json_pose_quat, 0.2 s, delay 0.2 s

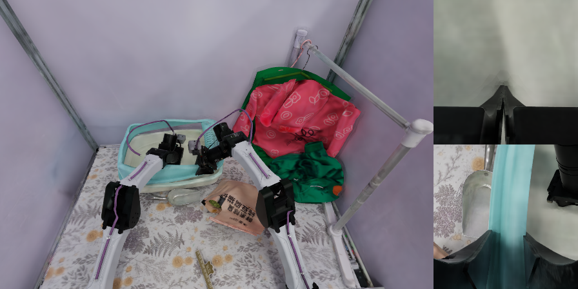R 459 11 165, -7 86 -50, 98 16 12, 34. L 598 115 22, 59 -20 -78, -31 -95 1, 0. Camera -54 -48 873, 67 -3 -74, -5 -100 -1
{"right": {"position": [0.459, 0.011, 0.165], "rotation": [0.343, -0.540, -0.678, -0.361], "gripper": 0.034}, "left": {"position": [0.598, 0.115, 0.022], "rotation": [0.054, 0.933, -0.145, 0.325], "gripper": 0.000}}

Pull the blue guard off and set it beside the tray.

{"right": {"position": [0.457, 0.011, 0.184], "rotation": [0.330, -0.524, -0.693, -0.369], "gripper": 0.000}, "left": {"position": [0.585, 0.121, -0.004], "rotation": [0.048, 0.945, -0.143, 0.290]}}
